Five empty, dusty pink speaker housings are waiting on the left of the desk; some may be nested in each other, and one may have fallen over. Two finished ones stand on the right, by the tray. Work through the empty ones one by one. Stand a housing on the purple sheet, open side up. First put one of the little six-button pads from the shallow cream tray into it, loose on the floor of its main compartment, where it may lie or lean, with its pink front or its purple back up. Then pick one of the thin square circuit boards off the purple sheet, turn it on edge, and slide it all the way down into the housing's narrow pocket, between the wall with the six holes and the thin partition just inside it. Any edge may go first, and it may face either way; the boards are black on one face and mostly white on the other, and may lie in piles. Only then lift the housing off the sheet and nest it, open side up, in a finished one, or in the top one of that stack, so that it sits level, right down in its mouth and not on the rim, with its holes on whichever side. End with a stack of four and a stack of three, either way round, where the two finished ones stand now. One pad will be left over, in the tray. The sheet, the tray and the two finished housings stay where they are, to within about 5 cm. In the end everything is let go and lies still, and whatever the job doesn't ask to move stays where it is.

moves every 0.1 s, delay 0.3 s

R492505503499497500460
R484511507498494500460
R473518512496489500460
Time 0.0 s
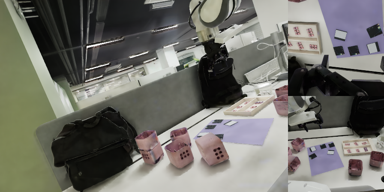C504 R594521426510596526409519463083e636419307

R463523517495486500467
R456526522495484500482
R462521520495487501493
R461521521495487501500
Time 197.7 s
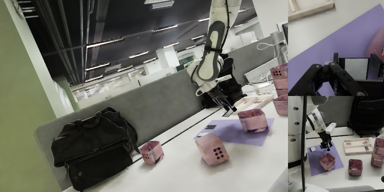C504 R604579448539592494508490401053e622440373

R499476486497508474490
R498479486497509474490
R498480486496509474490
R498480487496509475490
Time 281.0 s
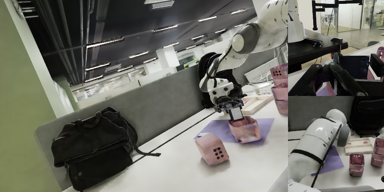C504 R592568420477500403403500523053e631499400

R500513500
R501512500
R501512500
R501513499
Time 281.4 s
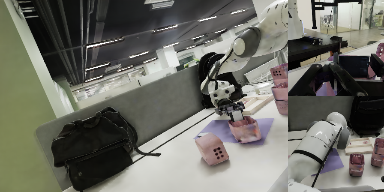C504 R592572419476499403403500524053e631503400

R501513499
R501512500
R501510500
R501508501
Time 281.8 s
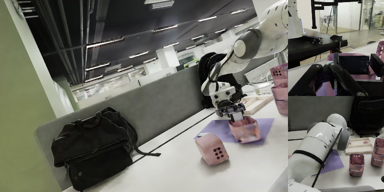C504 R592573419476498403403500524053e631505400

R501507501
R501507501
R501507501
R501507501
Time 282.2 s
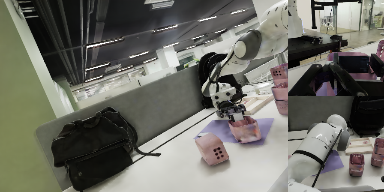C504 R592574419476498403403500524053e631506400

R501507500
R500505500
R500503499
hold
hold
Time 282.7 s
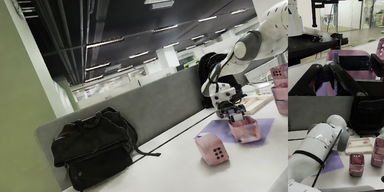C504 R592575419476500403403501524053e631507400

R502499500
R502499500
hold
hold
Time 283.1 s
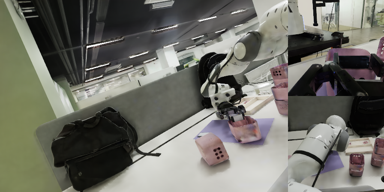C504 R592576419477500403403500523053e630507400

hold
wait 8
R499498500499500500514
R499498500499500500511
R499498500499500500511
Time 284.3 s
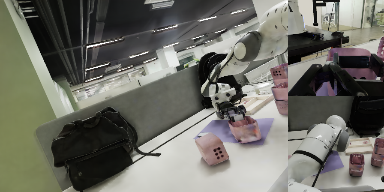C504 R593576419477500403403500523053e631507400

R499498500499500500507
hold
hold
hold
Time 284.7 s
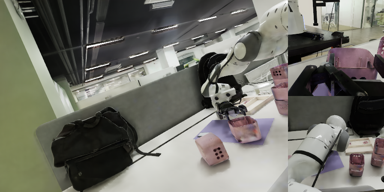C504 R593576419477500403403500523064e631507400

hold
hold
hold
hold
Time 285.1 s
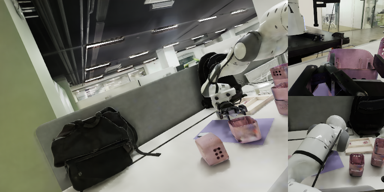C504 R593576419478500403403500522063e631507400

R498491501
R498482500
R500475498507501499500
R501470496514501497500
R504475491521501495472
R509480485525500494472
R516487479526499494473
R518493474527499494487
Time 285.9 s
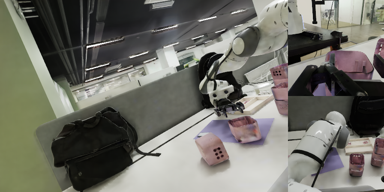C504 R591572421476507403403500524063e631499400

R519498472527498494500
R519501471527498493500
R519501472528497493500
R519500474528497493500
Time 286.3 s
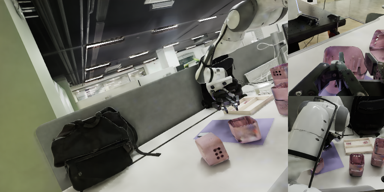C504 R591569422475533409403498526036e631473395

R520499475529497493500
R520499476529497493500
R521499477529497493500
R521498477529497493500
